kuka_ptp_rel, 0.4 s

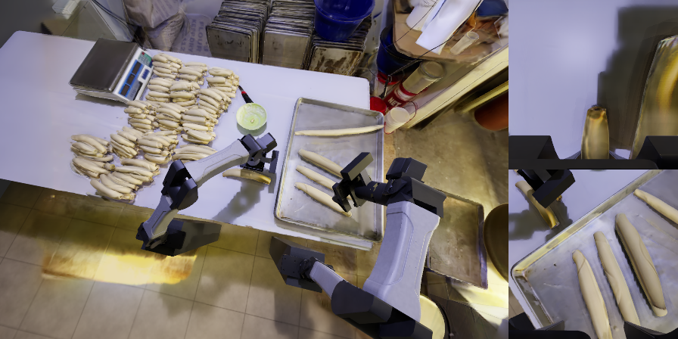R joints -18 87 84 -76 -30 -66, 283 -345 192, 31 42 -85, 78 -63 -2, 74. L joints -41 140 121 -65 -8 48, 388 36 29, 17 3 -98, -99 -1 -17, 31. Camera 113 -75 794, 30 7 -95, 21 -98 -1

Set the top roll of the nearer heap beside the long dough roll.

L: PTP_REL {A1 -0.07, A2 -0.13, A3 -0.34, A4 0.22, A5 -0.13, A6 0.05}
L: GRIP(28.9)
